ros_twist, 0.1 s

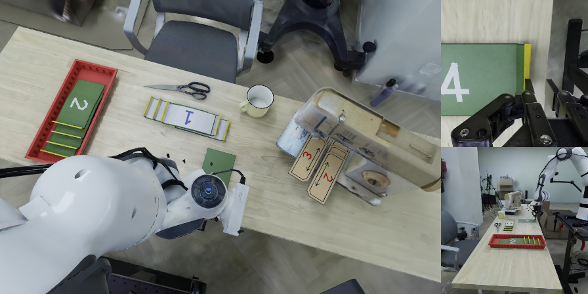R 397 -237 27, 0 0 -100, -100 5 0, 22. Camera 302 -248 910, 34 1 -94, 21 -98 6

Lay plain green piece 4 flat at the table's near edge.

twist: {linear: {x: -0.010, y: 0.005, z: -0.023}, angular: {x: 0.00, y: 0.00, z: 0.00}}
gripper: {position: 0.022}
